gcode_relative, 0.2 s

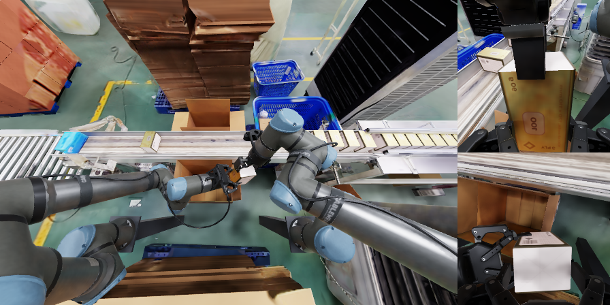R 283 -169 206, -16 27 -95, 20 -93 -29, 87. L 267 -132 139, 28 -77 -58, -94 -34 0, 65. Camera 118 -94 779, 40 1 -92, 0 -100 -1

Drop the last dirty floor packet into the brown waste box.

T1 G91 G1 X-0.8 Y1.1 Z-4.1 A0.0 B0.0 C0.0 S87.4
T2 G91 G1 X0.0 Y0.0 Z0.0 A0.0 B0.0 C0.0 S26.8
